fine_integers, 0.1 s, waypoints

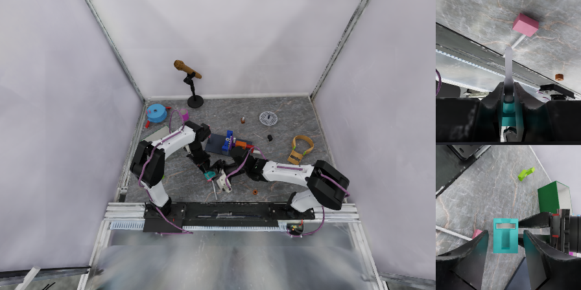R 137 75 151, -20 90 -38, 64 41 65, 48. L 167 105 112, -35 -10 -93, 61 -78 -14, 12. Camera -173 0 971, 50 5 -87, 1 -100 -5
13674,7472,15094,-6304,-21446,-13188,4763,16725,10542,11166,-28863,-10364,5710,1157

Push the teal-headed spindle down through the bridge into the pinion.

13922,7532,14712,-6530,-21444,-13099,4772,16672,10533,11097,-28830,-10360,5732,0
